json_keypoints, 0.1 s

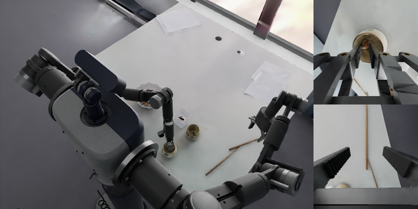R 628 -340 88, 0 1 -100, -41 -91 -1, 74. L 276 -73 51, -21 -31 -93, 60 71 -37, 18. Camera -158 -403 1240, 41 40 -82, 70 -71 0
{"right": {"points": [627.9, -340.7, 208.0, 647.8, -296.9, 88.5, 609.1, -382.2, 87.5]}, "left": {"points": [301.7, -36.6, 162.5, 287.5, -59.8, 44.1, 264.9, -86.7, 58.2]}}

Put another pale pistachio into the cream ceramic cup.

{"right": {"points": [628.1, -340.6, 208.2, 648.1, -296.3, 88.7, 609.1, -382.6, 87.7]}, "left": {"points": [301.8, -36.6, 162.5, 286.6, -60.9, 44.7, 265.7, -85.8, 57.7]}}
